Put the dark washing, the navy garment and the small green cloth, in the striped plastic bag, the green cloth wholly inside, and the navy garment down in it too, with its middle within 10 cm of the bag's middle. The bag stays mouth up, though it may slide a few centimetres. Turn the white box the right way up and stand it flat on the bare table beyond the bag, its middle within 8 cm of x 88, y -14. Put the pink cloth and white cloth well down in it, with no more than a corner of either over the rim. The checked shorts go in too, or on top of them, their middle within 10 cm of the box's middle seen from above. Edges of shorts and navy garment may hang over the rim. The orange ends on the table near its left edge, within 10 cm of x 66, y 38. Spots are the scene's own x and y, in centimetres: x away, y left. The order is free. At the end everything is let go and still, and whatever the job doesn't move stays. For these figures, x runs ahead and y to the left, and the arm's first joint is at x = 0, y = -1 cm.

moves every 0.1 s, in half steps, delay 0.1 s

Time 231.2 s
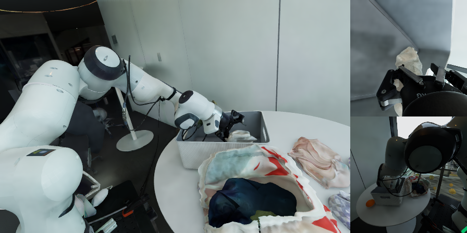C523 R556613431567572519569430519087e433509385

R519548510510500468500e613548473
R516534506510500477500
R500500500500500500500
R500500500500500500500
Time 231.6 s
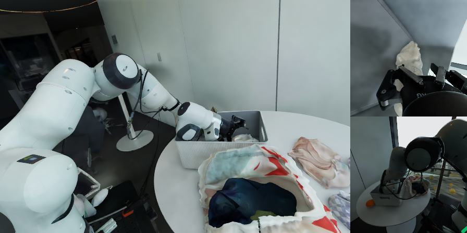C523 R560617430574565517563424515087e442513383

R497492505
R492496508
R492494510
R492496508
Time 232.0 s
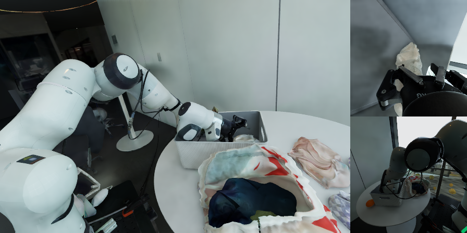C523 R561616429574565517563424515087e443513383

R494496508
R494498508
R493498506
R493498506
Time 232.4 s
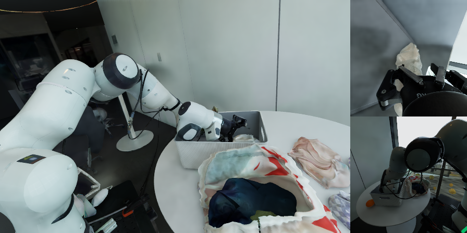C523 R561616429574565517563424515087e442513383

R495498503
hold
hold
hold
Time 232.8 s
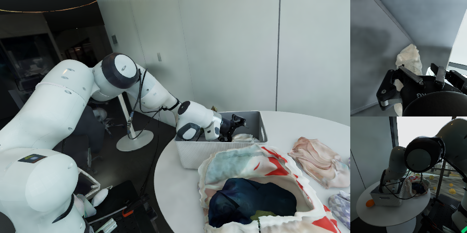C523 R560616430574565518563424515087e441513383

hold
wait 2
R497494490496500509500
R498472499496500516500
R495438503492500527500e382492533
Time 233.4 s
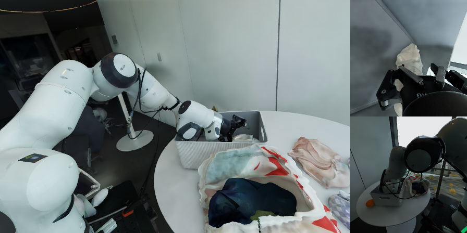C523 R560616429572568517566426515087e439513384

R481432513486484526500
R467446507480474526500
R459476492475466525500
R457492484474458527500
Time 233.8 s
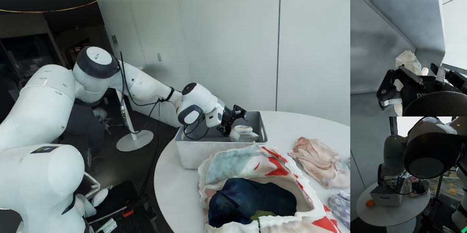C523 R558607432561577518573436524087e427509386

R455492485474454527500
R450488492475450529500
R451482494475450529500
R451482496476448529500
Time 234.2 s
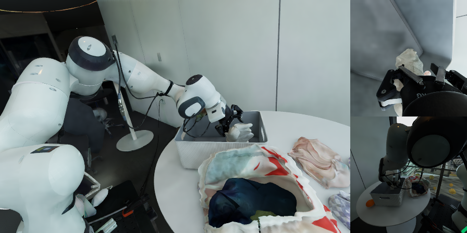C523 R552607431547587518574451546087e427502383

R451482496476448529500
R453482496476448527500
R455482495476448527500
R460482498476448527500
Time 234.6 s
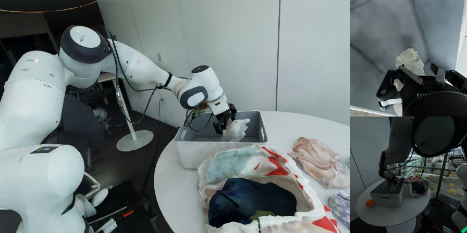C523 R545606431529594516567468568087e428496379

R463482499478448526500
R467480500478448526500
R469482500478448526500
R469482502475448525500
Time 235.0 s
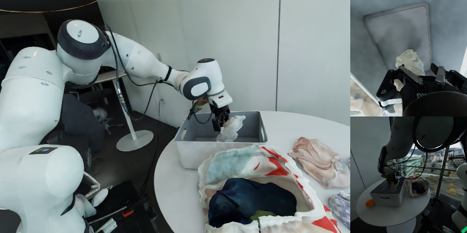C523 R537605431513599509552485584087e430493377

R476484502483448521500
R481486505488446516500
R489492505497442511500
R493492504502440508500
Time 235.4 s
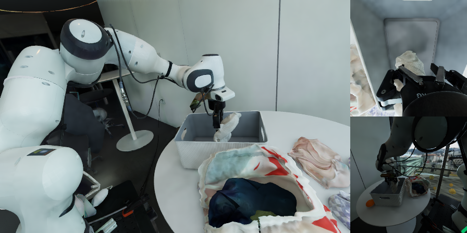C523 R532603431501600503531497595087e433493376

R494492502507440504500
R494488502509438504500
R492488502511438503500
R490488501513438503500
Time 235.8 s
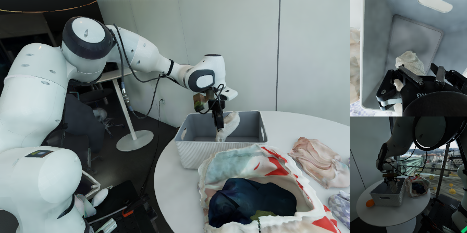C523 R530604433497600505503495600087e436492374

R489490499513438503500
R489490499513438501500
R489490499515440500500
R490490501515440500500
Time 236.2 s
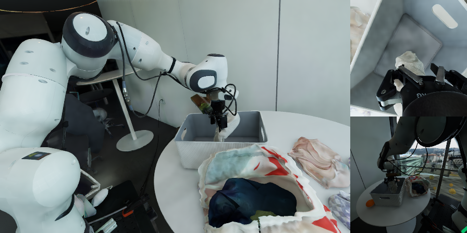C523 R528603433492599509474489596087e438490371

R490490501515440500500
R490490501515440500500
R485492504516442504500
R479494507519444510500
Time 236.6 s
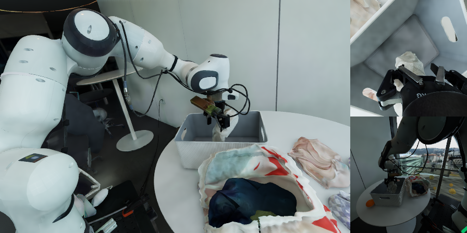C523 R526603434488598513449483584087e441489369

R468498519523452519500e548498469
R464502530530458527500
R463504539533464533500
R464504543534466535500
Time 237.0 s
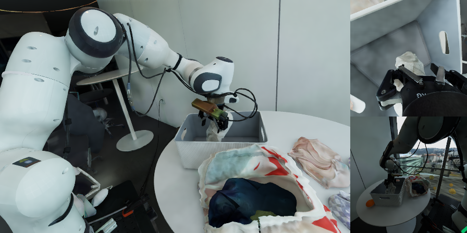C523 R519605436474595519434468568087e446489366

R468510545534466535500
R469518549534466535500
R475528548534468535500
R481536544534468535500
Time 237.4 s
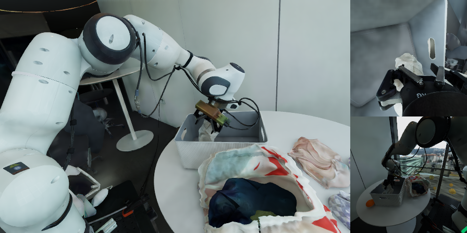C523 R511605441453584528433445550087e453493364

R496530534525478525500
R507534525520486520500
R511534520514492515500
R507534519512494515500
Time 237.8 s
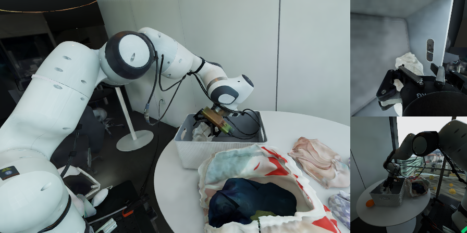C523 R508609444439573531437431537087e461502365

R505534517512496513500
R506532515511498512500
R508528514509498510500
R507526513508498508500
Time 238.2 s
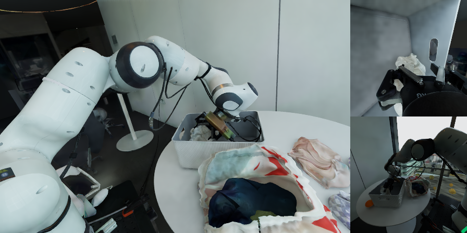C523 R507613445434567533441426534087e465508365

R509524510508498508500
R509522510508498508500
R508516508508498506500
R508512508507498504500
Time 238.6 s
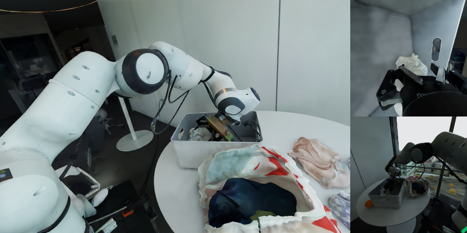C523 R507615446432564535444424532087e467512365

R508508508505498503500
R506504509
R506504509
R506504507
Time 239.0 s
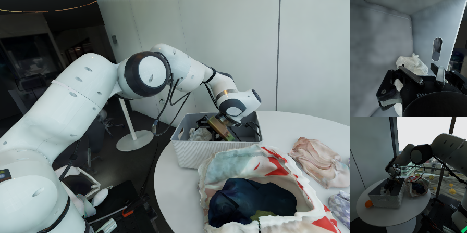C523 R507616446431564535445423531087e468513365

R505506505
R506504500
R504504499
hold
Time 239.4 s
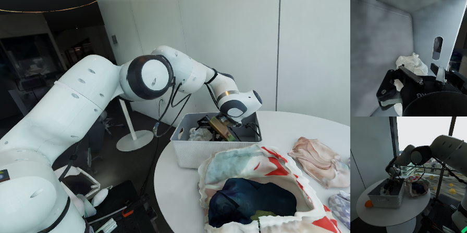C523 R508617447430562536446422530087e469515364

hold
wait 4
R501508496
R501514496
R501514496
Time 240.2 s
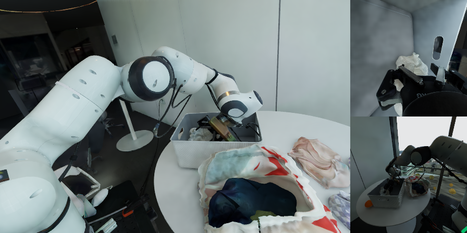C523 R508617447430562536446422530087e469516364

R503522495
R505526497
R505524497
R507528496
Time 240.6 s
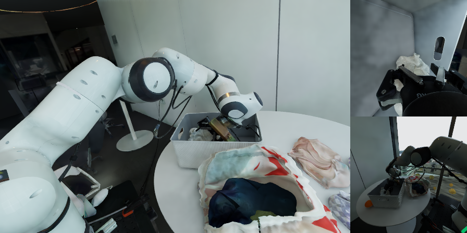C523 R508618447430562536446421530087e470517364

R509532496
R511538493
R513542493
R510540491
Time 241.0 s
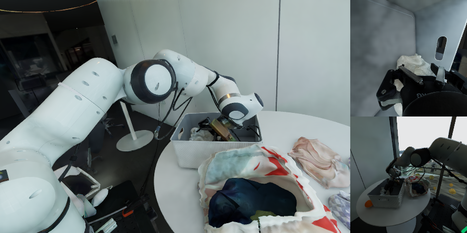C523 R509620447430562536445422530087e470518364

R511540493
R514538492
R513536493
R514540492
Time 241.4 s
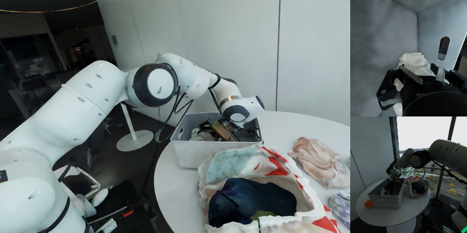C523 R509622446430561536446421529087e471520364

R516544490
R516546490
R518552489
R519556487
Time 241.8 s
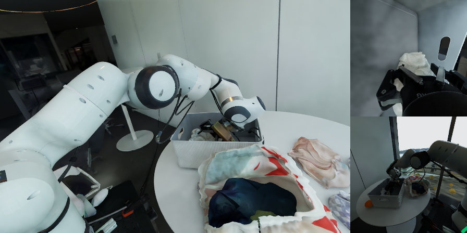C523 R510622446429561536446421529087e472522364

R519560487
R519560487497502495500
R517560487497502495500
R517560487496502493500
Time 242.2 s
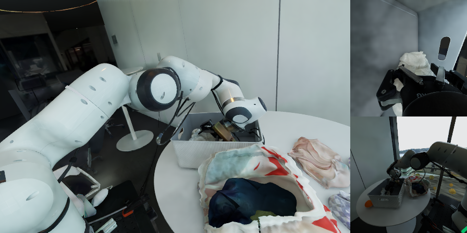C523 R510622446428560536447420528087e472523364

R517560487496502493500
R517560487496504493500
R515560488496504493500
R515560488496504493500
R515560488496504493500
R515560488496504493500
R519568487493504487500
R523574484491502482500
R527582483489502480500
R530588480488502478500
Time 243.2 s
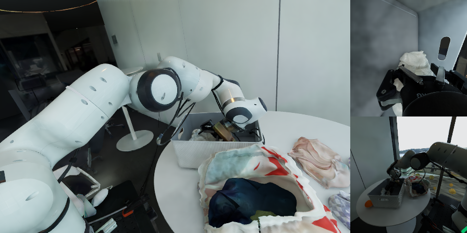C523 R511623446428560536447420528087e473523364

R532596479488502478500
R535602476488502478500
R537608474488502478500
R541614473488502478500
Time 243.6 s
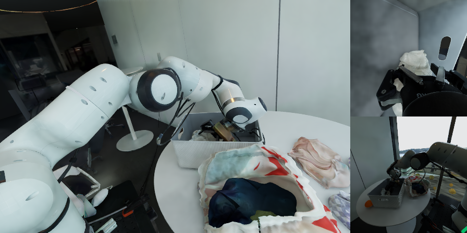C523 R511623446429560536447420528087e473523364

R541614473488502478500
R542620471488502478500
R544626470488502478500
R545628468488502478500
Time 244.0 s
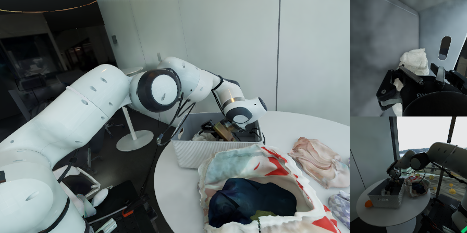C523 R511623446429560536446420528087e473524364

R545634468488502476500
R545632466486502479500
R543632466486502479500
R543632466486504479500
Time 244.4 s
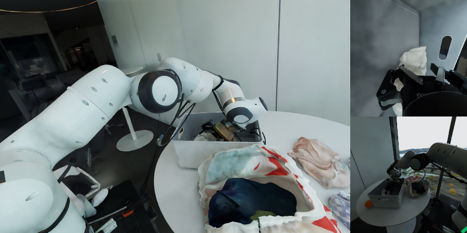C523 R512623446429560536446420527087e473524364

R541632467486504477500
R541632467486504477500
R541632467486504477500
R541632467486504477500
R541632467486504477500
R541632467486504477500
R541632467486504477500
R541632467486504477500
R541632467486504477500
R541632467486504477500
R500500500500500500500
hold
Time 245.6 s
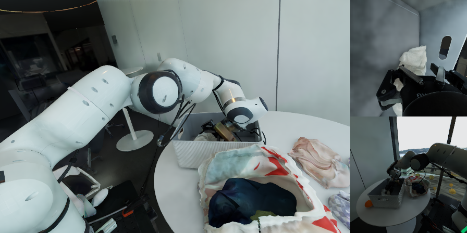C523 R512623446429560536446420527087e473525364

R499500498
R499504498
R501506498
R501506498
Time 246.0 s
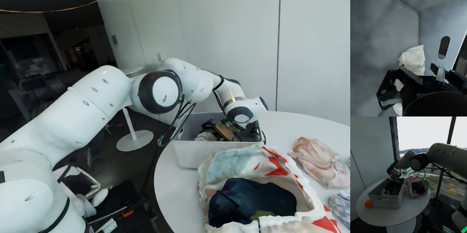C523 R512622446428560536446420527087e473525363

R501506498
R501506498
R501506498
R501506498
R501506498
R513496493497502495500
R522486488494504491500
R530474482493506487500
R538462480490508486500
R534444479487508481500
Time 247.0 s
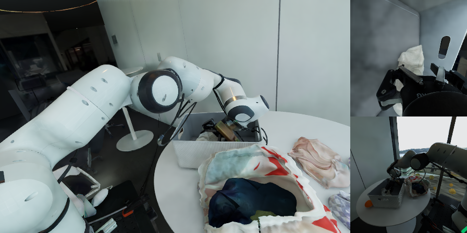C523 R514621445430562536444422528087e473523363

R528428482483506475500
R519414487480504472500
R512404491479504468500
R502420493483504475500
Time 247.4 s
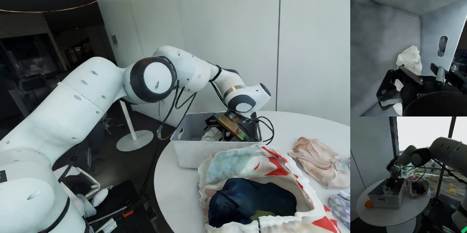C523 R520614443438571533437430533087e471516363

R496440493487504483500
R494464491491504490500
R495482489495506495500
R497490490495506497500
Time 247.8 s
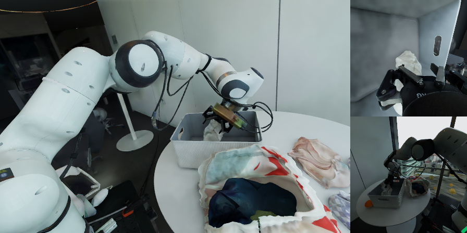C523 R521607443444578529431437536087e466507364

R498488494497504497500
R498484499
R498482501
R498482501
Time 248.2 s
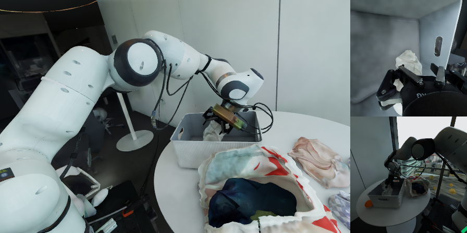C523 R521607442445578529431438537087e465506364

R498486501
R498492501
hold
hold
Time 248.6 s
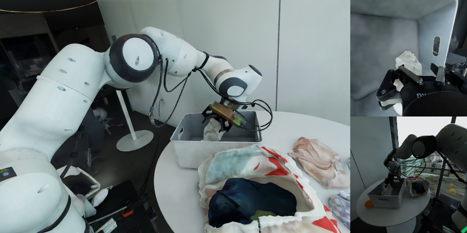C523 R520605442446579529430439538087e464504364

R500506500
R501504502
R503502503
R503500503
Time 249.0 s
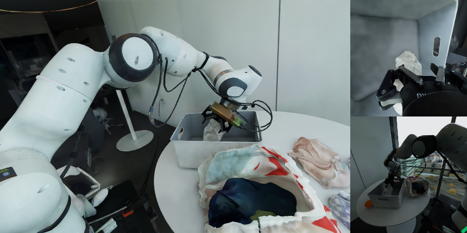C523 R520605442446579529430439538087e463504364

R503500503
R503500503
R503500503
R503500503
R503500503
R503500503
R503500503
R501502504
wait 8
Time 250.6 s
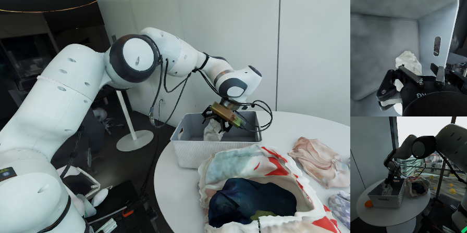C523 R520606442446579529430439538087e464504364

hold
hold
hold
hold
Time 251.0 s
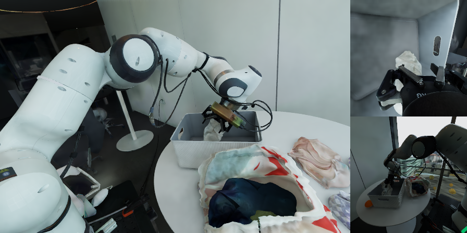C523 R520605442446579529430439538087e464504364

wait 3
R516476498503516505500
R534454497508532508500
R550436495511546512500
R559422489513552511500
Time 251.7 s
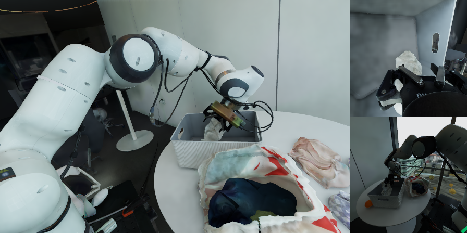C523 R523603444447577535435436542087e464503363

R554418486512556513500
R547418484512556513500
R540426488512556513500
R534434489512556513500
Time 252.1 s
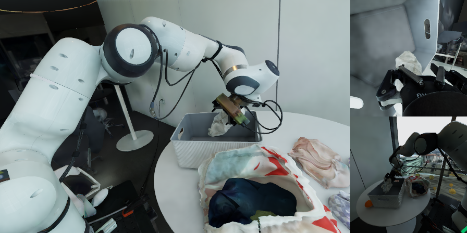C523 R534592444454570554452429552087e466499358

R535444491511556510500
R535452493512556505500
R540460496513556501500
R541466498514556498500
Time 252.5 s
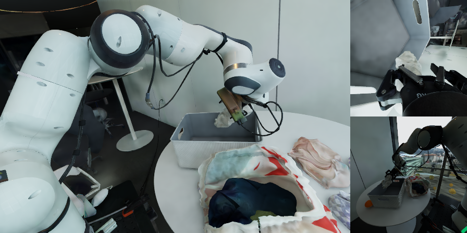C523 R543584445469564571471423556087e463493354

R540476502515556496500
R538482505515554494500
R536488505514554492500
R536490505514552490500
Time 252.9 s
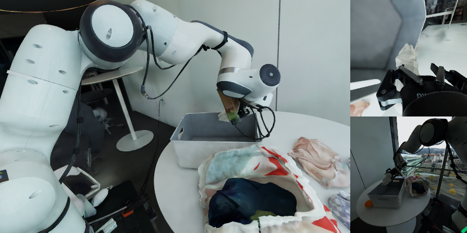C523 R553580447492556583486417555087e461489353

R538490503512552491500
R537490501512548491500
R521492494506534492500
R517494494504530493500
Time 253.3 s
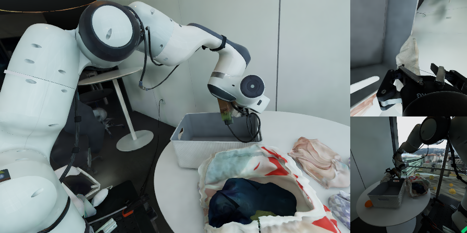C523 R562578450516548586498413549087e459488354

R516496492504528493500
R517496494504528491500
R513500495500524492500
R511502495498520492500
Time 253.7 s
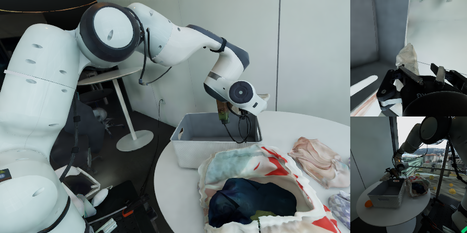C523 R566577450530542585504410543087e458488355

R512502497498518492500
R514502498498518492500
R515504500498518492500
R515508500497516495500
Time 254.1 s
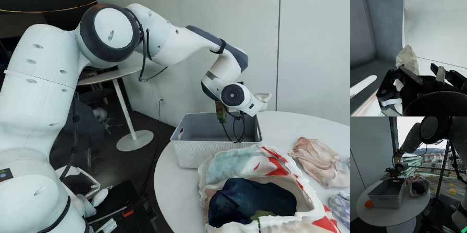C523 R569576451539539583506409540087e457488356

R508510500495510495500
R504512499493506496500
R501510498493502496500
R499510496492502494500
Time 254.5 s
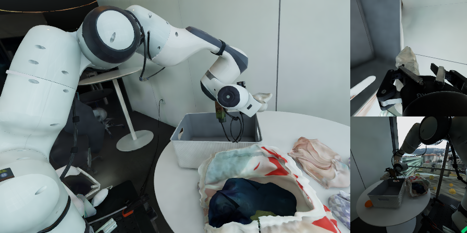C523 R570575451543538582508408538087e457489357

R499510496492502494500
R498510494493502496500
R497508497493500498500
R498506499
